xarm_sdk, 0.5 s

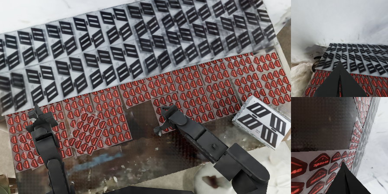R 523 -13 25, 56 54 -63, 43 47 78, 0. L 437 459 238, 86 45 -22, 46 -89 -3, 0. Camera 178 34 1373, 28 2 -96, 8 -100 0
right.set_servo_cartesian([523.0, -13.3, 24.8, 129.2, 1.8, 135.3])
right.set_gripper_position(0)
left.set_servo_cartesian([436.7, 458.7, 237.8, -173.2, -76.9, 20.7])
left.set_gripper_position(0)

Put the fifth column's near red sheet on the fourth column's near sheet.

right.set_servo_cartesian([534.2, -32.1, 41.5, 126.9, 1.9, 135.5])
left.set_servo_cartesian([436.5, 460.4, 252.4, -176.6, -78.8, 25.4])
